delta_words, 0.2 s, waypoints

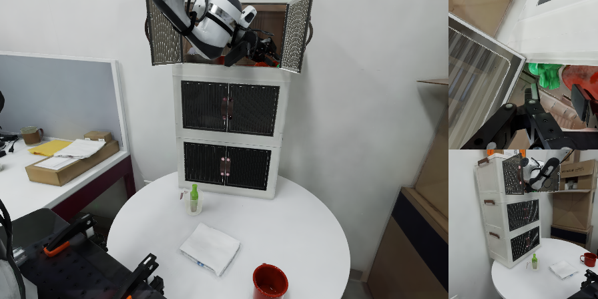R 191 14 908, 84 48 26, -47 38 80, 40. Camera 618, 2 40 92, 100 -4 0

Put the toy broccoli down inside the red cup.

R left 2 up 1 away 1 tipnear 2 close 1
